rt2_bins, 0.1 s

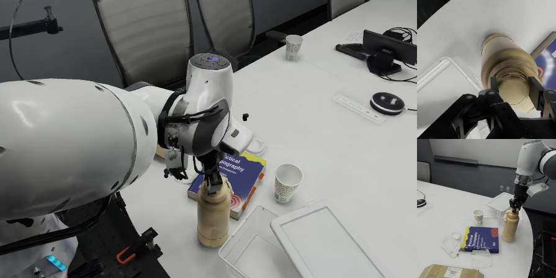R 375 -139 260, 0 0 -100, 48 87 0, 39. Camera 55 -498 888, 47 54 -70, 75 -66 0

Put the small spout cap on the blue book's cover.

0 128 128 128 128 128 167 255
